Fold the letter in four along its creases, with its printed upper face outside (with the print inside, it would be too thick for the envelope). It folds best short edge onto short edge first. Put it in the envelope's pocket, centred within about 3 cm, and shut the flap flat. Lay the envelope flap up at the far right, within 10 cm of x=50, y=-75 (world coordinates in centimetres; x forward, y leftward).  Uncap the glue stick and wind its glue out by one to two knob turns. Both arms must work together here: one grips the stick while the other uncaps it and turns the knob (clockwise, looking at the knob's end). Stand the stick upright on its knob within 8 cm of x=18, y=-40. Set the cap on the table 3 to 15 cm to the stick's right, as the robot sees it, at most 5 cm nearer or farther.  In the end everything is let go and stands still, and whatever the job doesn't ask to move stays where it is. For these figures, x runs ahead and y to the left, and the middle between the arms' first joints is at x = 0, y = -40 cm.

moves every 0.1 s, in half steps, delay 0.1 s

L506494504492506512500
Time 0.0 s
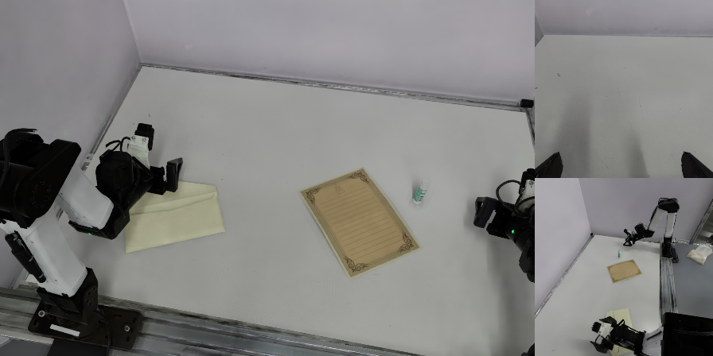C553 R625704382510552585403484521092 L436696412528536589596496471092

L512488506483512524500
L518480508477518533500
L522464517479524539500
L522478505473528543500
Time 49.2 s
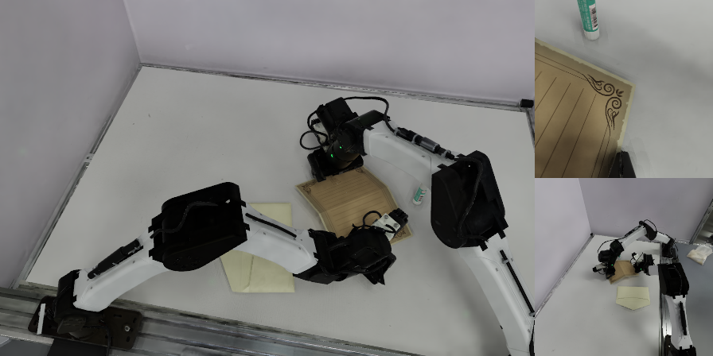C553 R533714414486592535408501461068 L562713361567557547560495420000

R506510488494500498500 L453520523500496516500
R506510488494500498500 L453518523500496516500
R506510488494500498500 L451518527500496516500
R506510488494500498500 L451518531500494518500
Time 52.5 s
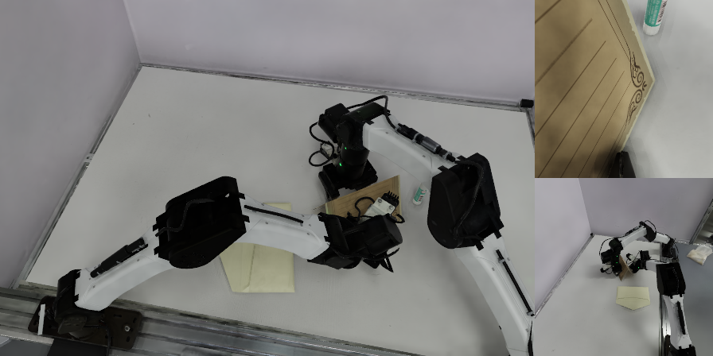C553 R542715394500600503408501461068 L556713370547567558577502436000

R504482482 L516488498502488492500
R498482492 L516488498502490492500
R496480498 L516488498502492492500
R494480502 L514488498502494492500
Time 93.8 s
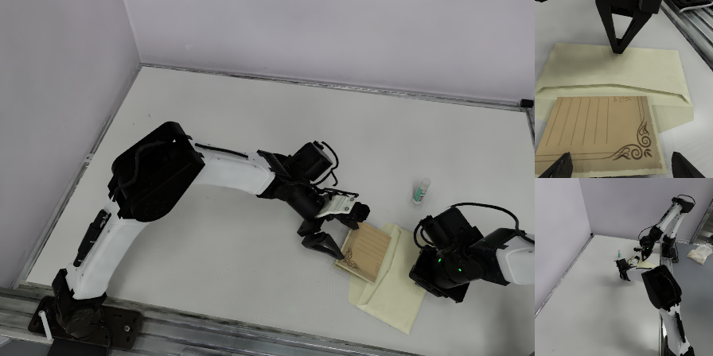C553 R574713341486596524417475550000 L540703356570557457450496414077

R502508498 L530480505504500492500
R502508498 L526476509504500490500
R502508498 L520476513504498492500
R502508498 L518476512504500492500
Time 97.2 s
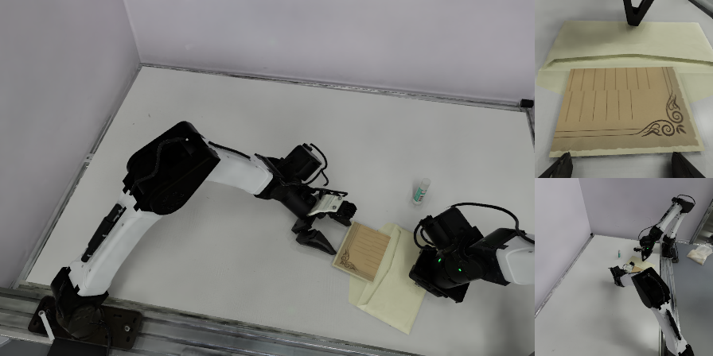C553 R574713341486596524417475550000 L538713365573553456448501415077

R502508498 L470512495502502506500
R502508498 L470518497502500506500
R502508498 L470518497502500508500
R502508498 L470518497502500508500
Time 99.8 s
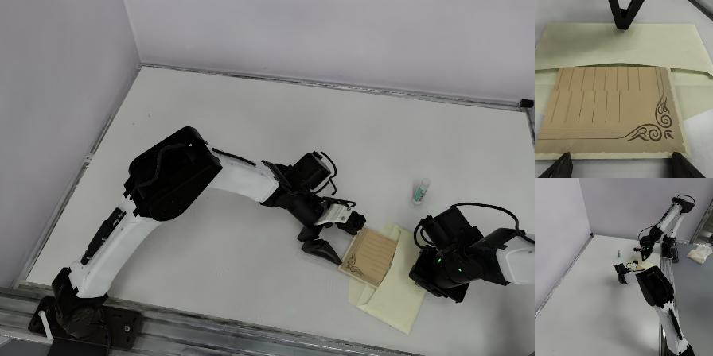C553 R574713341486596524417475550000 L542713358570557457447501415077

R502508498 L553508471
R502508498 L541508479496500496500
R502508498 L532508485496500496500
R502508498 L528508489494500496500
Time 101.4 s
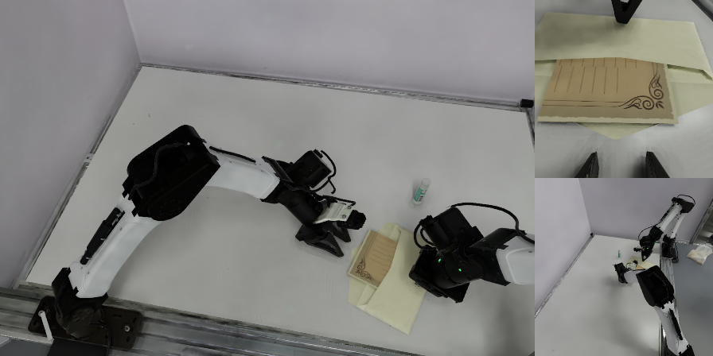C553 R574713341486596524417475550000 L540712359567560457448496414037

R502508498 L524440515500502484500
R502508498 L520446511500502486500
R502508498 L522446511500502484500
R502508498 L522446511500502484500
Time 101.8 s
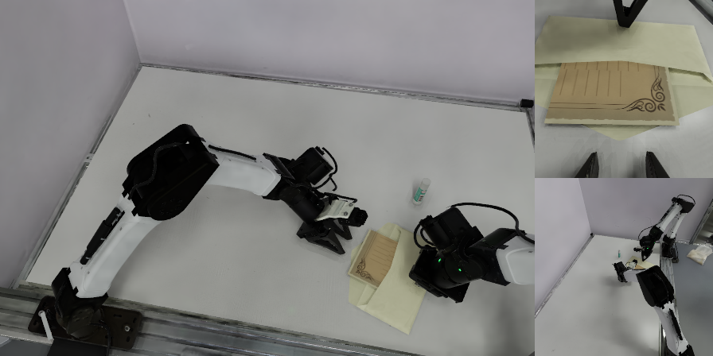C553 R574713341486596524417475550000 L540712360567560457448495414037

R502508498 L524444513502502482500
R502508498 L522446511500502484500
R502508498 L518454506500504486500
R502508498 L514462500498504488500
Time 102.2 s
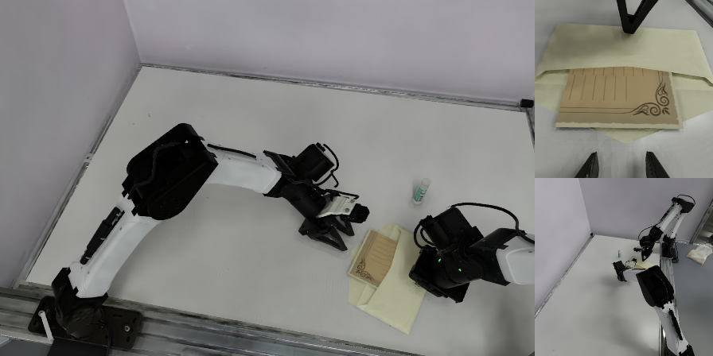C553 R574713341486596524417475550000 L541709361568559457448497414037

R502508498 L508470498500502490500
R502508498 L504480496500502494500
R502508498 L502488498
R502508498
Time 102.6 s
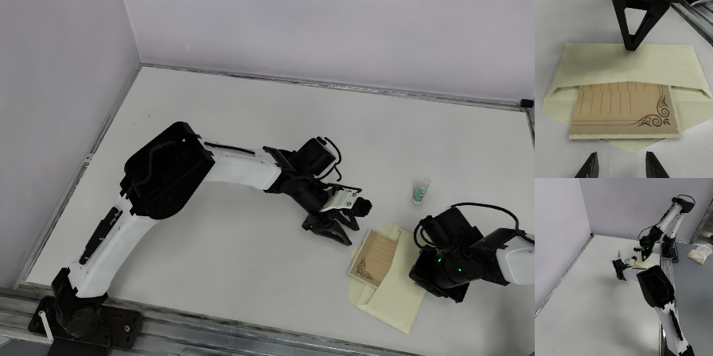C553 R574713341486596524417475550000 L543704361571555456447501415037

R502508498 L496510498
R502508498 L496512498
R502508498 L496512498
R502508498 L496512498
R502508498 L496512498
R502508498 L496512498
R502508498 L496512498
R502508498 L496512498
R502508498 L496510498
R502508498 L496512498
R502508498 L496510498
R502508498 L496510498
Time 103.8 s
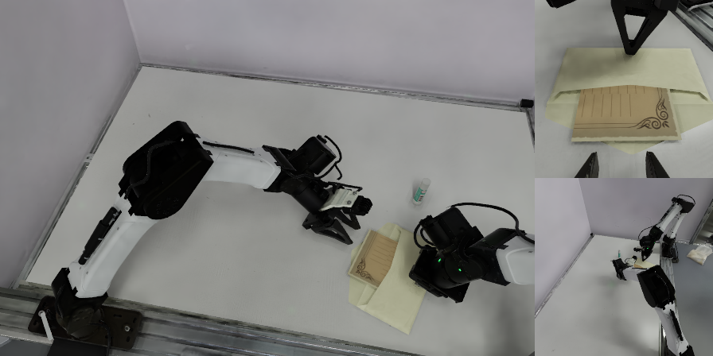C553 R574713341486596524417475550000 L543704361571555456447501415037

R502508498 L498508500
R502508498 L498506500
R502508498 L500506500
R502508498 L500506500
R502508498 L500506500467476521500
R502508498 L500506500435450540500
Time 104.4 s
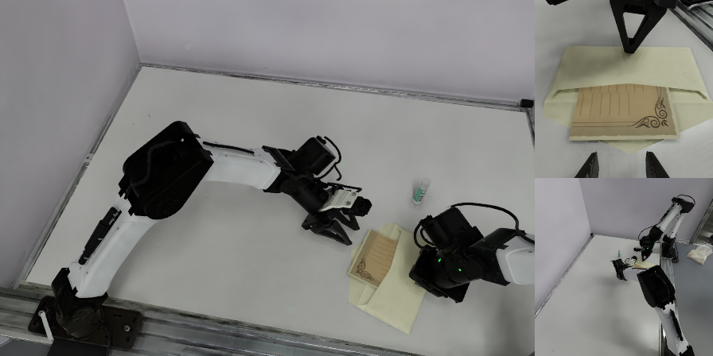C553 R574713341486596524417475550000 L543704361571555456447500415037

R502508498 L500506500404430557500
R502508498 L500506500390418567500
R502508498 L500504500382414571500
R502508498 L500504500378410573500
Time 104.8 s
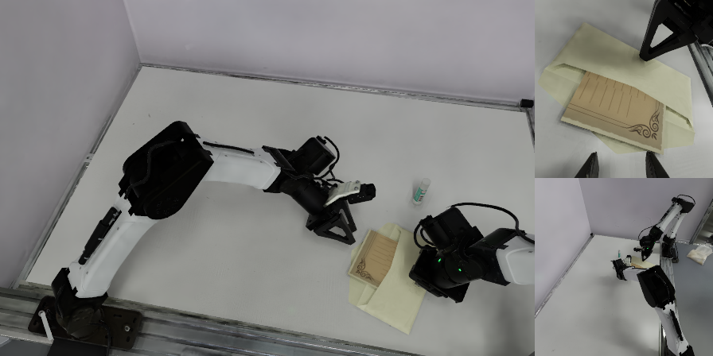C553 R574713341486596524417475550000 L543704361571555456479457412037

R502508498 L500506500376410575500
R502508498 L500504500374408575500
R502508498 L510510486406432555500
R502508498 L519514476439456536500
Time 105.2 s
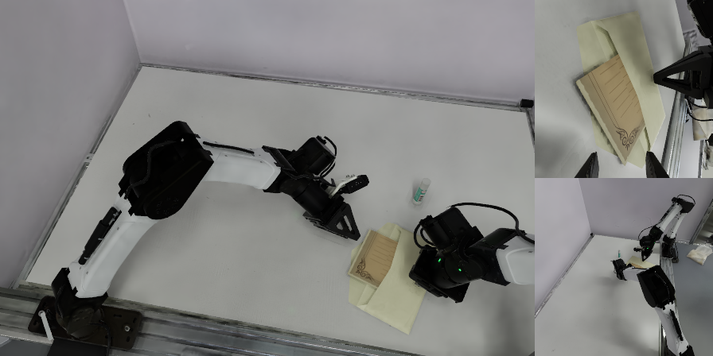C553 R574713341486596524417475550000 L543704362572554457536418456037

R502508498 L525516469469478519500
R502508498 L529518469486488508500
R502508498 L523520473494494504500
R502508498 L516528484
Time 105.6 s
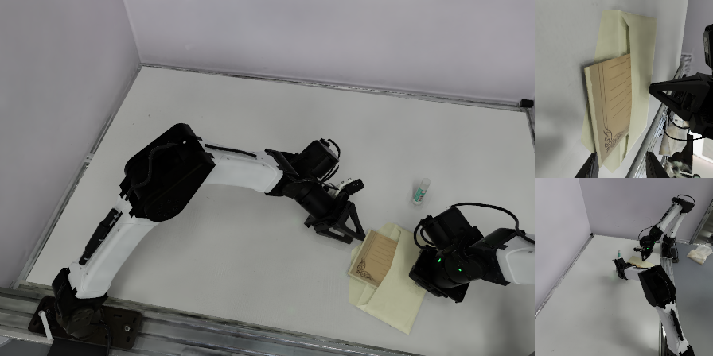C553 R574713341486596524417475550000 L545704358572554456545416471037

R502508498 L510534496
R502508498 L508536500
R502508498 L506538500
R502508498 L506536500
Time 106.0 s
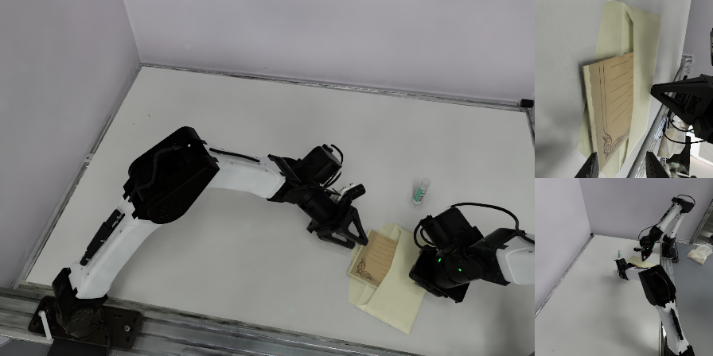C553 R574713341486596524417475550000 L546707358572554456546416473037

R502508498 L506534500
R502508498 L506528500
R502508498 L504524498
R502508498 L506518500
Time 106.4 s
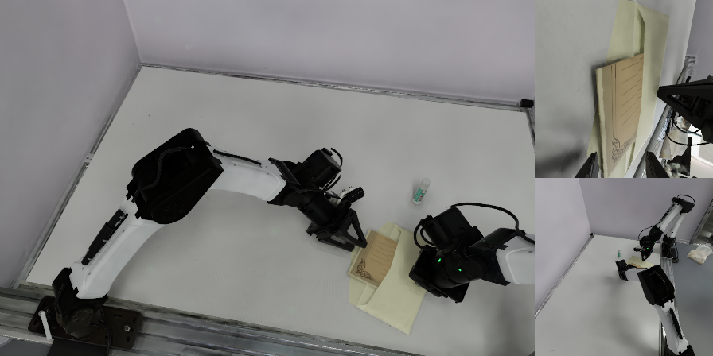C553 R574713341486596524417475550000 L546709358572554456546416473037

R502508498 L504516500
R502508498 L506516500
R502508498 L506516500
R502508498 L504516498
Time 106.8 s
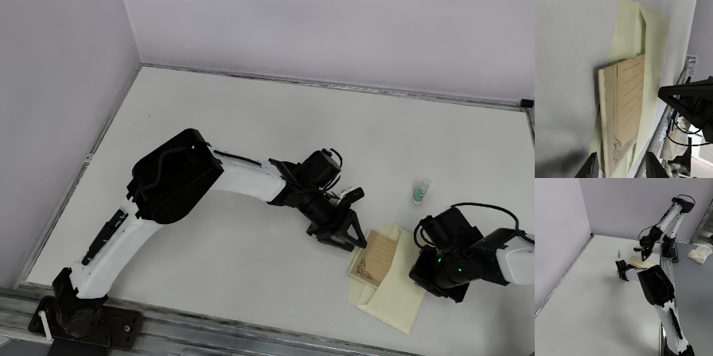C553 R574713341486596524417475550000 L546709358572554457546416473037

R502508498 L504510498
R502508498 L502508496
R502508498 L500508496
R502508498 L500508496
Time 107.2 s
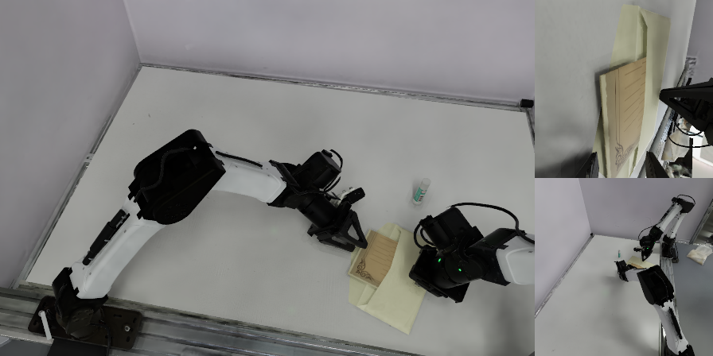C553 R574713341486596524417475550000 L547710358573553457545415472037

R502508498 L498506498
R502508498 L498506498
R502508498 L498506498
R502508496 L498506498
R502508498 L498506498
R502508498 L498506498
R502508498 L498506498
R502508498 L498506498
R502508498 L498506498
R502508498 L498506498
R502508498 L498506498
R502508496 L498504498
R502508498 L502506496
R502508498 L506506494
R502508498 L514506488
R502508498 L522506483
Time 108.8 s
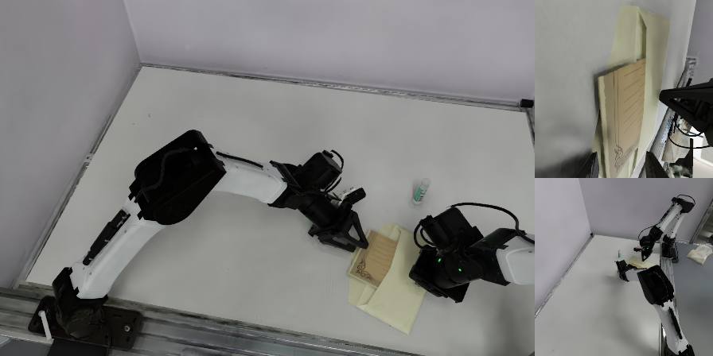C553 R574713341486596524417475550000 L547710358573553457545415472037

R502508496 L531506477
R502508498 L537506473
R502508498 L541504471
R502508498 L541502473
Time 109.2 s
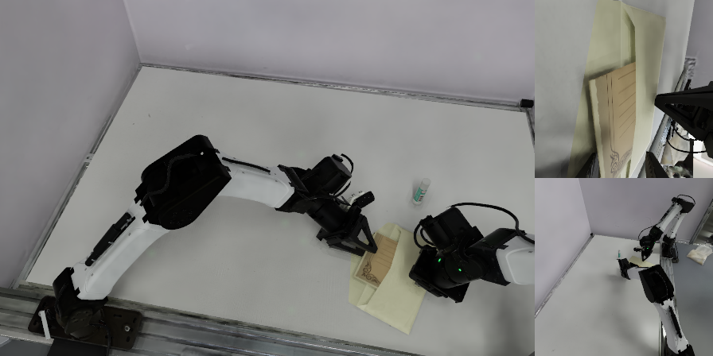C553 R574713341486596524417475550000 L553710355573553457545415471037

R502508498 L541504473
R502508498 L539504475
R502508498 L529504481
R502508498 L518504486
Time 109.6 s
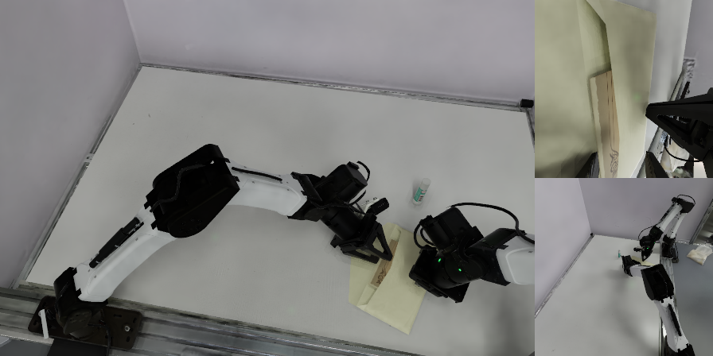C553 R574713341486596524417475550000 L559710351573553457544415471037

R502508496 L510504490
R502508498 L508504494
R502508498 L506504494
R502508496 L506504494
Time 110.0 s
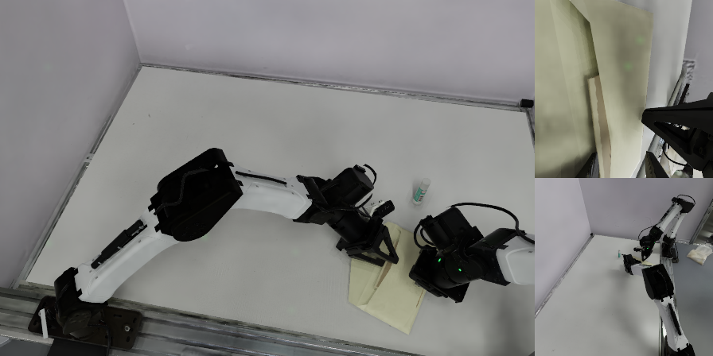C553 R574713341486596524417475550000 L562710350573553457545415471037

R502508496 L502504496
R502508496 L502504496
R502508496 L474474507
R502508496 L445442521
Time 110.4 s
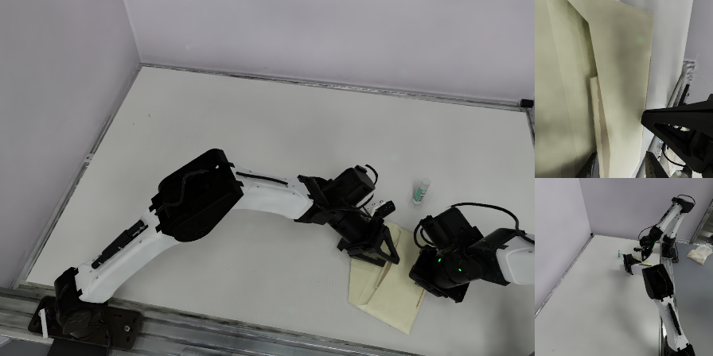C553 R574713341486596524417475550000 L562710350573554457546416472037

R502508496 L421440536500500502514
R502508496 L405438549500502500514
R502508496 L416440560500502496509
R502508496 L424454562502502492500
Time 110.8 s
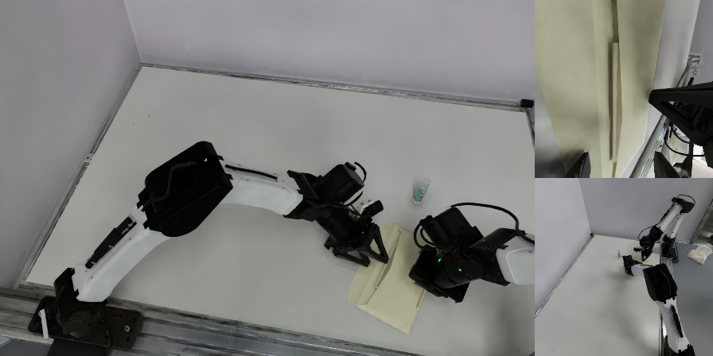C553 R574713341486596524417475550000 L551709352570557457550418473050

R502508496 L437458552502502490500
R502508496 L443462540504504488500
R502508496 L451464539504504488500
R502508496 L465472533504502490500
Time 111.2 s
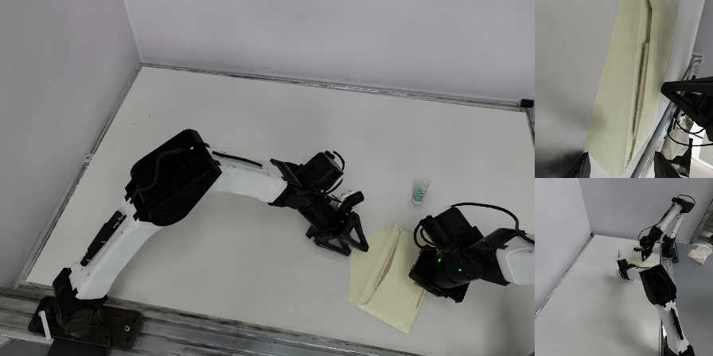C553 R574713341486596524417475550000 L544709356570556456550417474050

R502508496 L477476527506502490500
R502508496 L483482522506500490500
R502508496 L485484520504500492500
R502508496 L485490520504498492500
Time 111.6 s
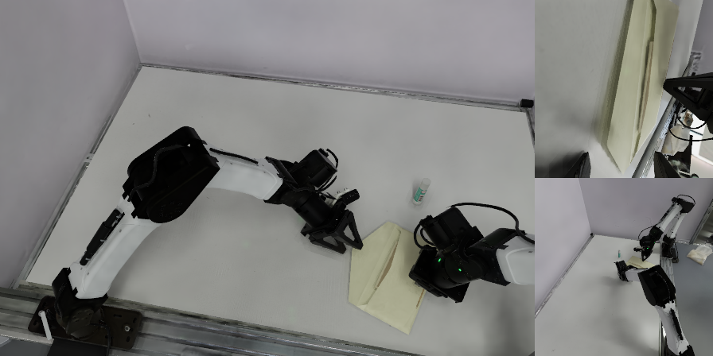C553 R574713341486596524417475550000 L543709357570555455548417473050

R502508496 L487494520504498494500
R502508496 L487500520504498494500
R502508496 L487502520506498496500
R502508496 L489502520506498496500
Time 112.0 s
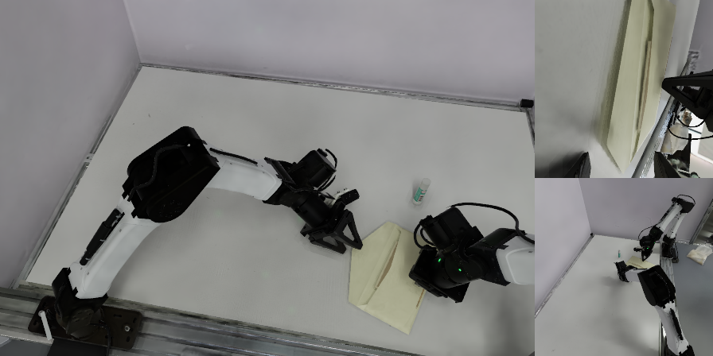C553 R574713341486596524417475550000 L543709357571554454547416473050

R502508496 L487502520504498496500
R502508496 L487502520504498496500
R502508496 L487502520506498496500
R502508496 L487502520504498496500
R502508496 L490502518
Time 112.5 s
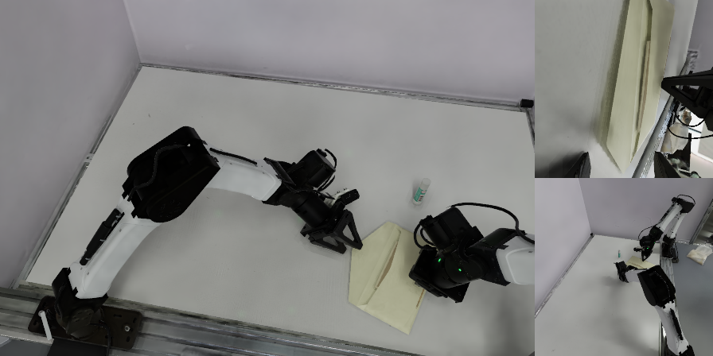C553 R574713341486596524417475550000 L543709357571553454546415473050

R502508496 L490502518
R502508496 L490502518
R502508496 L490502518
R502508496 L490502516
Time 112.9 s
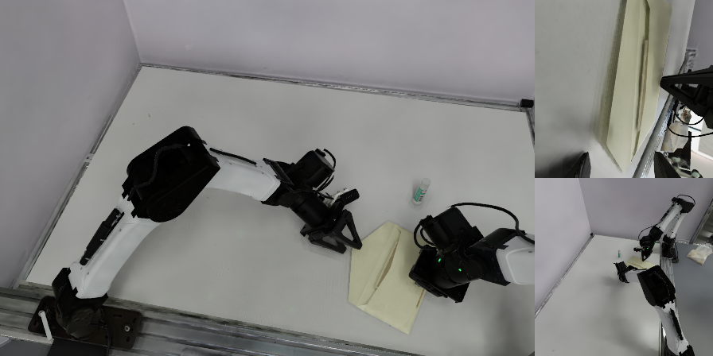C553 R574713341486596524417475550000 L542709357572552454544415472050

R502508496 L492502514
R502508496 L492502512
R502508496 L494502510
R502508496 L494502508
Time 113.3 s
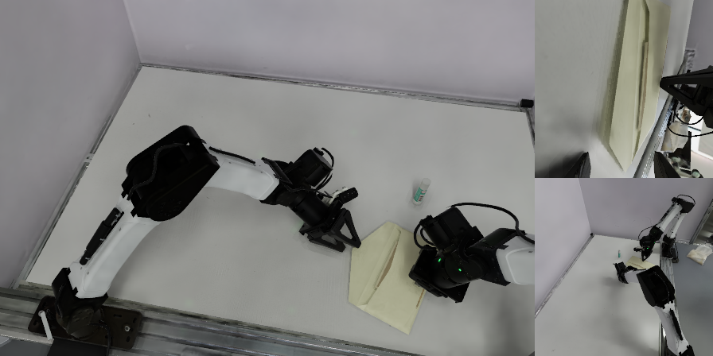C553 R574713341486596524417475550000 L542709358572552454544414472050

R502508496 L500506504
R502508496 L506510500
R502508496 L514510496
R502508496 L524508491
R502508496 L534508485
R502508496 L544508483502496504500
R502508496 L553508477
R502508496 L553508467
R502508496 L547504465
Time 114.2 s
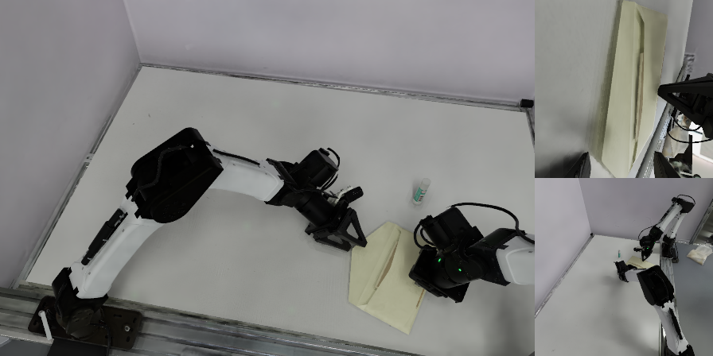C553 R574713341486596524417475550000 L547709358573553456544415471049

R502508496 L541500465
R502508496 L529478471
R502508496 L519454476
R502508496 L515448476
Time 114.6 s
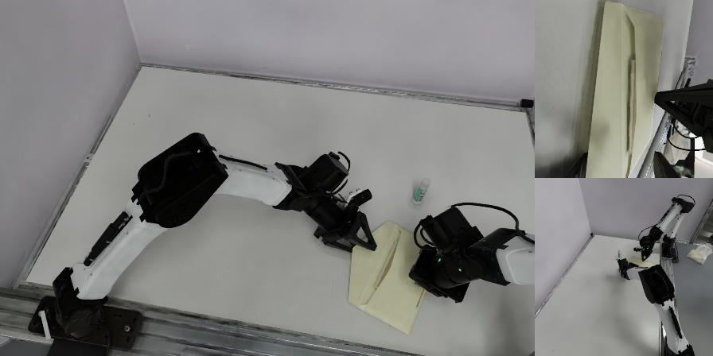C553 R574713341486596524417475550000 L550709357573554458545416471049

R502508496 L517442476
R502508496 L517442476
R502508496 L517442476
R502508496 L517442476496502496500
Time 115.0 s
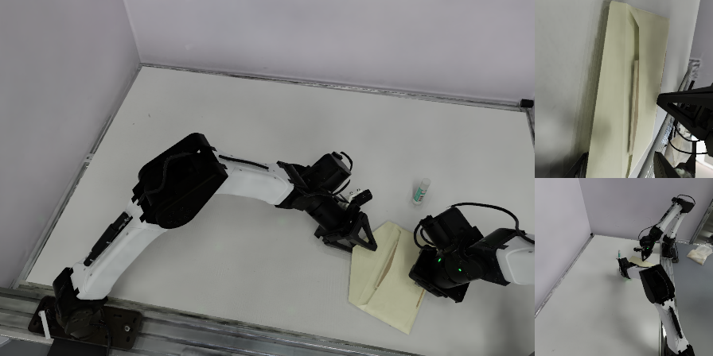C553 R574713341486596524417475550000 L550709357571556459548417471049

R502508496 L517442476496502494500
R502508496 L517444480496502492500
R502508496 L518444486500504488500
R502508496 L518446500502502486500
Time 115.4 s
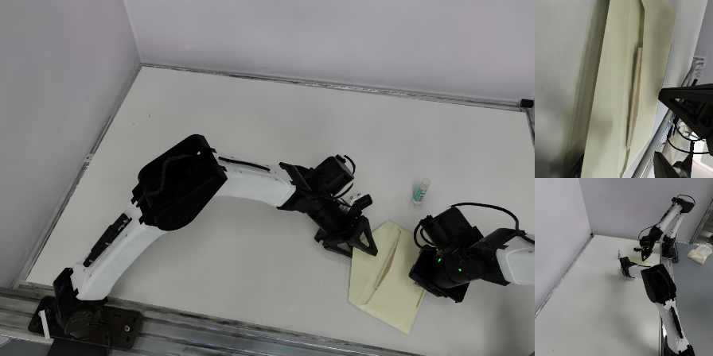C553 R574713341486596524417475550000 L550708352569558457552419474049

R502508496 L518454508504502486500
R502508496 L514468508502502488500
R502508496 L508486506500502492500
R502508496
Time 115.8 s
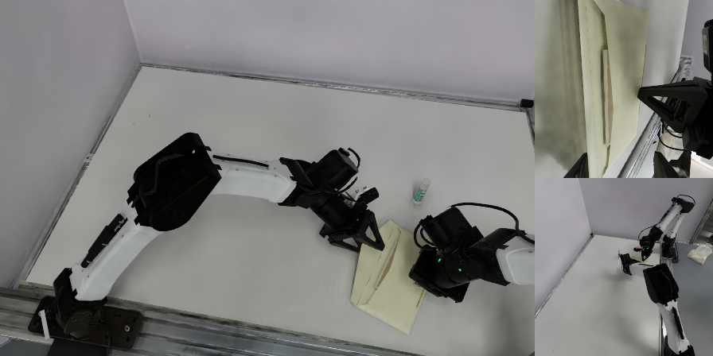C553 R574713341486596524417475550000 L552702353571556458548417472049

R502508496 L500504502
R502508496 L500504502
R502508496 L500506500
R502508496 L500508500
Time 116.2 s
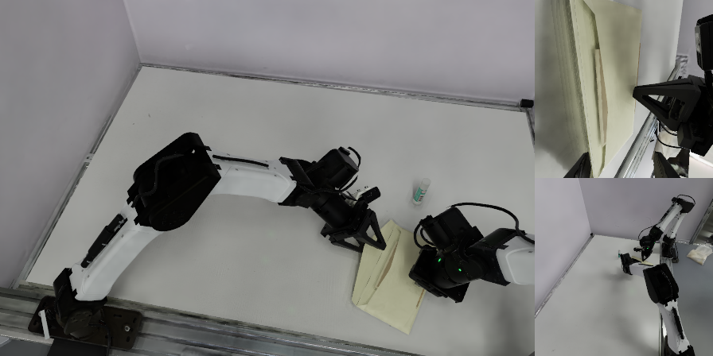C553 R574713341486596524417475550000 L552701353572554457546416472049

R502508496 L498510500
R502508496 L498512500
R502508496 L496512500
R502508496 L496512500
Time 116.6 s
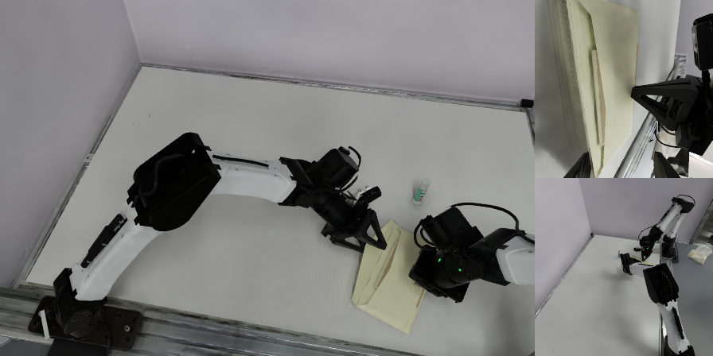C553 R574713341486596524417475550000 L553701353572554457546416472049

R502508496 L496512500
R502508496 L496510500
R502508496 L496510500
R502508496 L496510500
R502508496 L496510500
R502508496 L496510500
R502508496 L510504490
R502508496 L524500483
R502508496 L537500475500500502494
R502508496 L547500475500498502494
R502508496 L549512469500498504487
R502508496 L547524469500498506491
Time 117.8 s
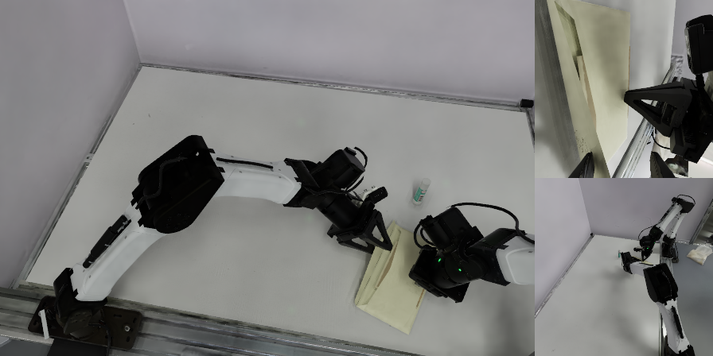C553 R574713341486596524417475550000 L557700351573552456544415471043

R502508496 L541538477500496506484
R502508496 L532544483500494506490
R502508496 L526542489500494506493
R502508496 L524532493502494502492
